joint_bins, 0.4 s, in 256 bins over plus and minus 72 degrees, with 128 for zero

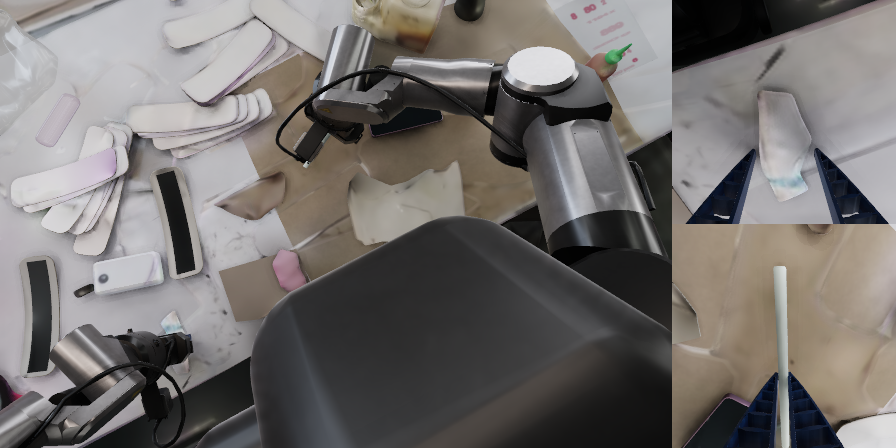R joints -63 -42 68 -73 115 -67 21, 450 -163 60, 12 2 -99, 88 47 11, 9. L joints -50 80 -97 -116 -131 -41 37, 204 329 12, 0 0 -100, 27 96 0, 56. Camera 138 -11 905, 15 -8 -99, -46 -89 0

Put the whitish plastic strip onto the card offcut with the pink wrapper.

127 146 127 163 128 138 124 0 126 132 128 123 129 126 128 0
